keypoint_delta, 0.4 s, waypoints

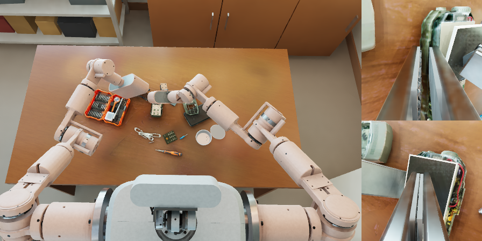R -98 1203 591, -38 84 40, 92 33 19, 0. L -136 1225 595, 59 81 -1, 81 -59 -3, 5. Camera 1246, 1 93 37, 100 -1 0

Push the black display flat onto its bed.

R500503503499499499499499499 L499500501497503500504498500
